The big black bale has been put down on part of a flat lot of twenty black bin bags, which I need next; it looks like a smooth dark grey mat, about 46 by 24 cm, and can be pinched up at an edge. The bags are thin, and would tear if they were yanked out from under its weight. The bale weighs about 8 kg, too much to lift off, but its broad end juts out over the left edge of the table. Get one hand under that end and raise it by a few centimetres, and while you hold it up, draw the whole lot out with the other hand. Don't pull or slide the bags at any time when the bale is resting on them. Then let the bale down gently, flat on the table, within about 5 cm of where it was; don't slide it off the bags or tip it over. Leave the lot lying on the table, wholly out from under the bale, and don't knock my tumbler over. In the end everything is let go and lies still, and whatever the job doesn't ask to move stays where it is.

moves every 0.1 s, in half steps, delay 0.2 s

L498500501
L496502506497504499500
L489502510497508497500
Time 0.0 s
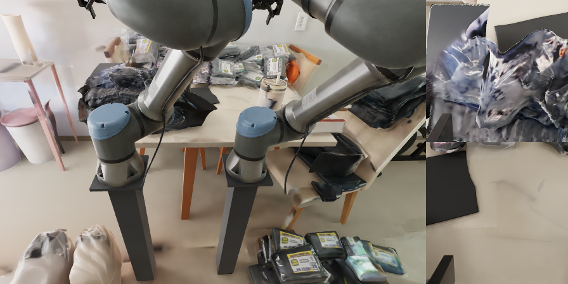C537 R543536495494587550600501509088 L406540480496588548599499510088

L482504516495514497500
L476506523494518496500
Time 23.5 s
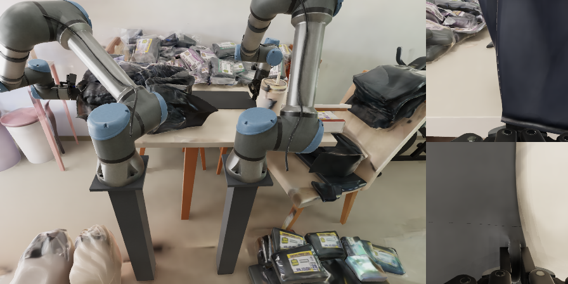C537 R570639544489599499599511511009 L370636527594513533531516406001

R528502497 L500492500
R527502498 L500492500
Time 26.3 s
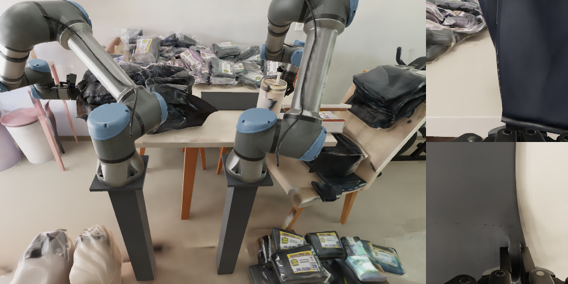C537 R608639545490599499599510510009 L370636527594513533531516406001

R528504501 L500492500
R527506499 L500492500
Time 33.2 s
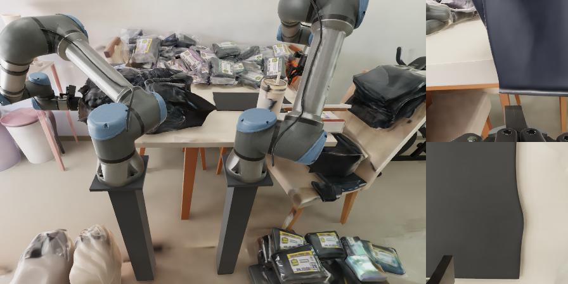C537 R626618546489599499599511509088 L364651526594513533531516406001

L469502489500500500540
L470504487500500500540
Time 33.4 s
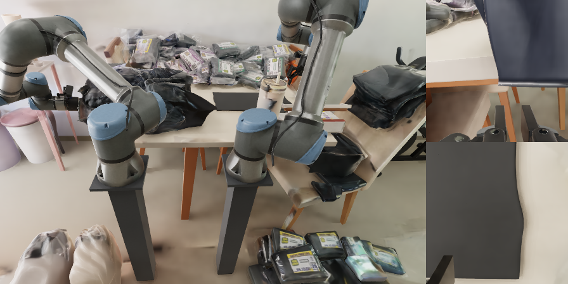C537 R626618546489599499599511509088 L361651525594513533531516406020

L470504487499500498540
L463484485499500498539
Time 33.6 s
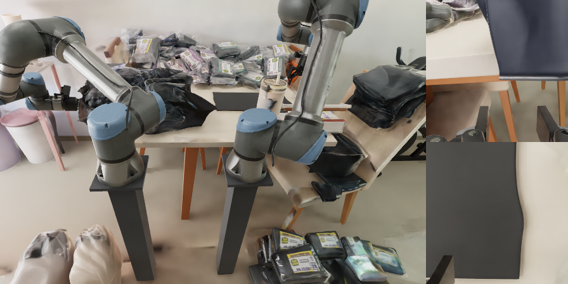C537 R626618546489599499599511509088 L359651525594513533531516406043

L457464485499500498527
L458446482500500500516
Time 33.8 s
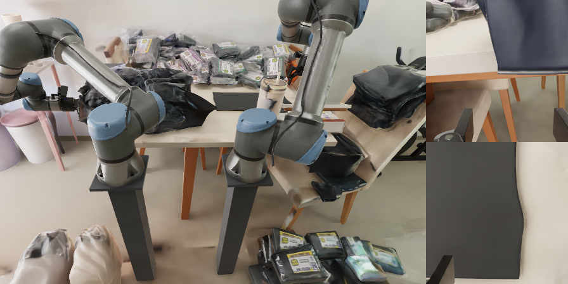C537 R626618546489599499599511509088 L356651523594513533531516406066

L461438485
L476458491
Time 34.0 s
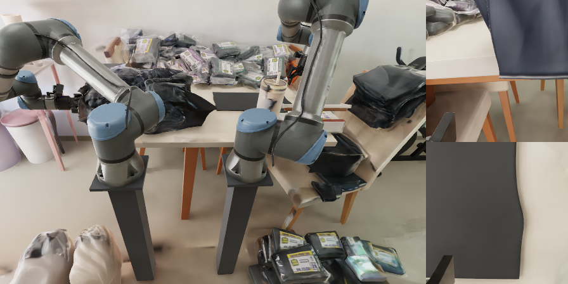C537 R626618546489599499599511509088 L352647522594512533531515406086

L488482496
hold
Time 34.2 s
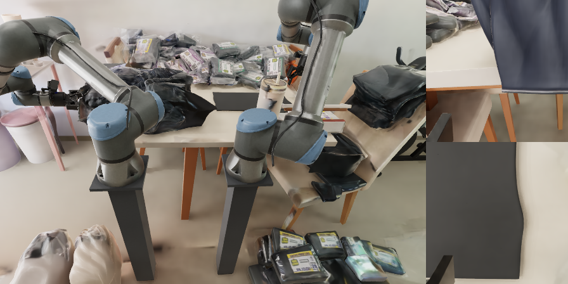C537 R626618546489599499599511509088 L348641521594513533531516406087

hold
hold
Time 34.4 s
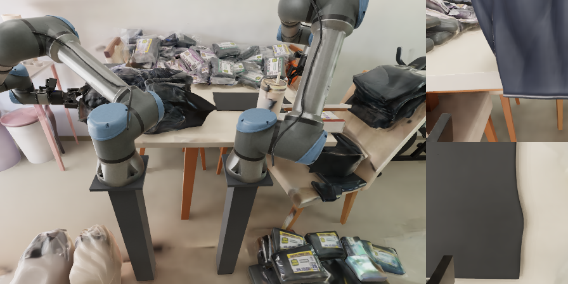C537 R626618546489599499599511509088 L348641521594513533531516406087

hold
hold
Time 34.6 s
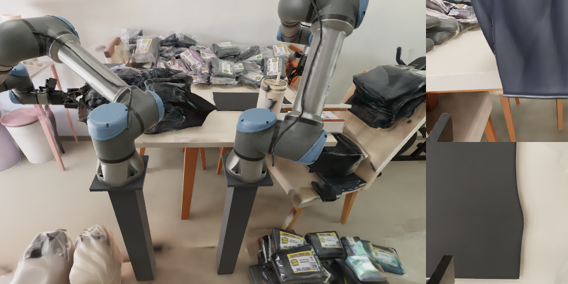C537 R626618546489599499599511509088 L348640521594513533531516406087

hold
hold
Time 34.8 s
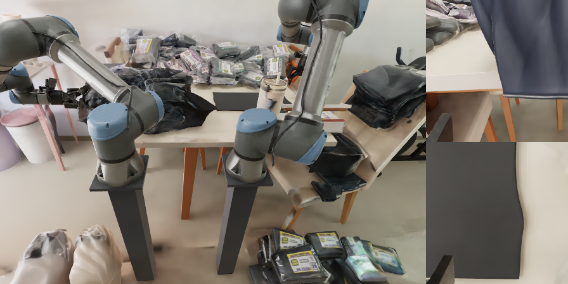C537 R626618546489599499599511509088 L348640520594513533531516406087

hold
hold
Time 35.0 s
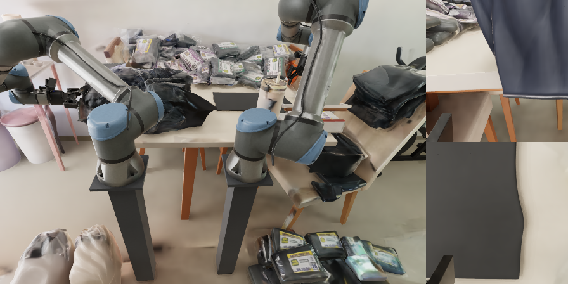C537 R626618546489599499599511509088 L348640520594513533531516406087

hold
hold
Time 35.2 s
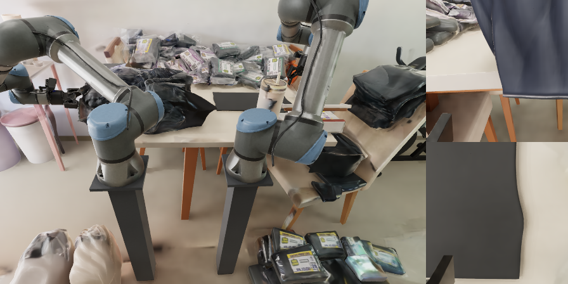C537 R626618546489599499599511509088 L348640520594513533531516406087

hold
hold
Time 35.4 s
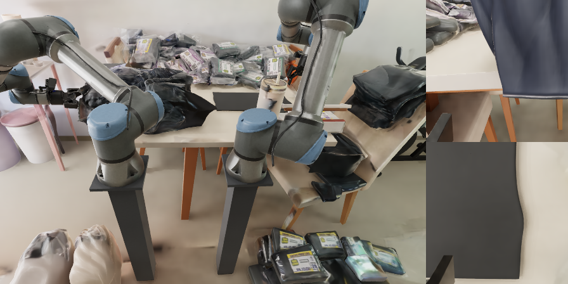C537 R626618546489599499599511509088 L348640520594513533531516406088

done
